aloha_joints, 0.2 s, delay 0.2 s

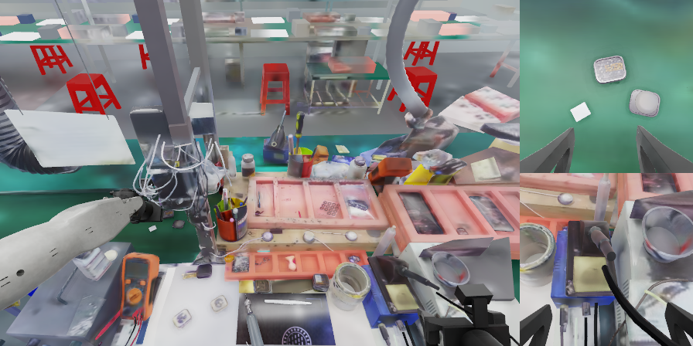R joints 43 -37 -8 142 -44 -41 -32, 360 -319 221, 79 -9 -61, 0 -99 14, 89. L joints 51 57 -73 -76 96 34 -25, 707 421 103, 52 3 -85, 6 -100 0, 50. Torso joints -256. Base. Camera 158 60 789, 74 1 -67, 1 -100 0
[0.895, 0.991, -1.275, -1.327, 1.674, 0.590, -0.442, 0.55, 0.759, -0.654, -0.133, 2.475, -0.761, -0.719, -0.557, 0.99, -0.256, 0.000, 0.000, 0.000]

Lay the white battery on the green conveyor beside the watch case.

done
